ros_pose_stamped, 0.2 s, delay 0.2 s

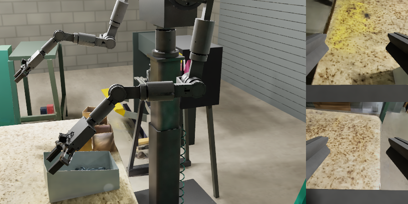R 758 -456 324, 76 -1 -65, 0 -100 1, 74. L 688 464 255, 74 -1 -67, -2 -100 0, 74. Base. Camera 761 1609 889, -35 -87 -34, -93 37 0
right_pose: {position: {x: 0.7581, y: -0.4561, z: 0.3243}, orientation: {x: 0.909, y: 0.001, z: 0.417, w: 0.004}}
right_gripper: {position: 0.0742}
left_pose: {position: {x: 0.6884, y: 0.4640, z: 0.2551}, orientation: {x: 0.914, y: -0.008, z: 0.405, w: 0.003}}
left_gripper: {position: 0.0742}
base: {forward: 0.0000, left: 0.0000, turn_left: 0.000}

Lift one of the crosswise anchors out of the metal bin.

right_pose: {position: {x: 0.7483, y: -0.4449, z: 0.3279}, orientation: {x: 0.918, y: -0.034, z: 0.395, w: -0.024}}
right_gripper: {position: 0.0347}
left_pose: {position: {x: 0.6779, y: 0.4533, z: 0.2575}, orientation: {x: 0.922, y: 0.033, z: 0.385, w: 0.011}}
left_gripper: {position: 0.0379}
